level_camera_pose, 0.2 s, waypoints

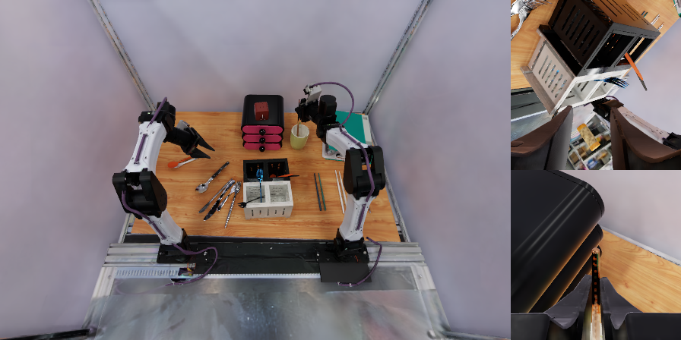R 174 734 760, -48 21 85, 87 0 49, 5. L -192 709 512, 62 76 18, 58 -61 54, 29. Camera 943, -2 86 52, 100 2 0
R544683440452521585587500549005 L452677378562576518558439554029

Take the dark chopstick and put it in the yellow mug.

R544687438452522585587500549000 L452678378563576518558439554030
